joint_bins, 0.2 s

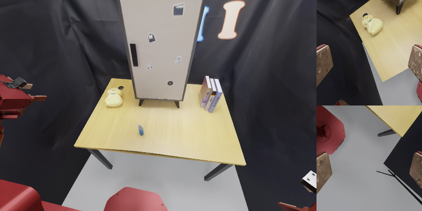R joints 45 28 35 -104 129 138 24, 223 -478 557, 23 2 -97, 64 -76 13, 74. L joints -22 67 -57 -116 -81 139 -46, 422 387 537, 69 -1 -72, -36 -87 -34, 74. Base. Head 0 36. Camera 140 -172 903, 64 11 -76, 18 -98 1

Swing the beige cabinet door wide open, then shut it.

128 128 128 128 128 128 128 255 128 128 128 128 128 128 128 255 134 133 127 128 128
